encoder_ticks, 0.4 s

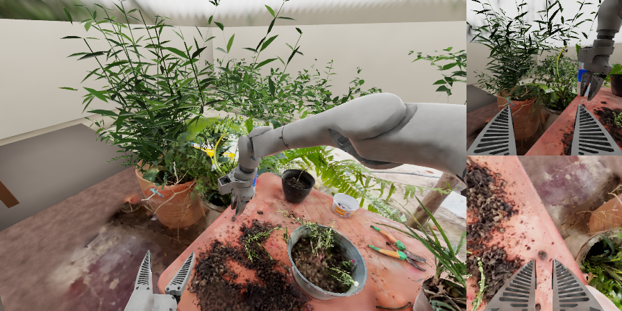R joints 43 -5 -130 -59 43 -14 48, 594 15 60, 8 15 -99, 91 40 13, 30. L joints 112 1 3 -121 3 -23 3, 357 209 137, 99 0 -14, 0 -100 0, 119. Base. Camera 49 24 685, 84 0 -54, 0 -100 0
2540,1992,565,1379,2534,1887,2592,30,3326,2055,2085,675,2077,1781,2086,119,0,0,2048

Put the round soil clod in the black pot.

2534,1999,566,1377,2541,1876,2586,31,3326,2055,2085,675,2077,1781,2086,119,0,0,2049
